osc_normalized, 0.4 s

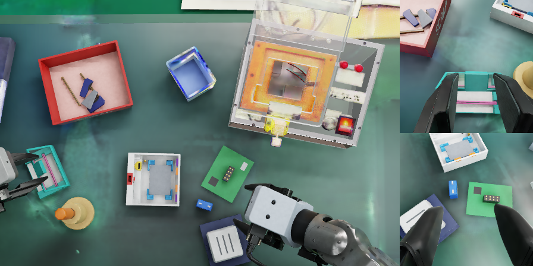R 174 -93 92, 29 68 -67, 92 -40 -1, 49. L 234 230 65, 32 -70 -64, -90 -43 1, 33. Camera 169 -15 859, 15 -2 -99, -1 -100 1

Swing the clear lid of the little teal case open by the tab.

[0.000, 0.000, 0.000, 0.000, 0.000, 0.000, -0.17, 0.002, 0.001, -0.003, 0.004, -0.007, -0.016, 0.70]
